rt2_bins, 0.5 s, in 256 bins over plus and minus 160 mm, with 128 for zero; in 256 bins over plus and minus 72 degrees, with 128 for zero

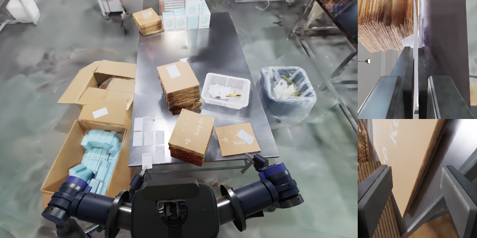R 353 -540 47, 74 47 -49, -42 -26 -87, 37. L 332 230 5, 87 -48 0, 1 0 -100, 2. Camera -120 -28 1433, 52 -1 -86, -6 -100 -2

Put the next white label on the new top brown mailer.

0 128 128 128 128 128 128 149 128 125 148 128 128 128 255
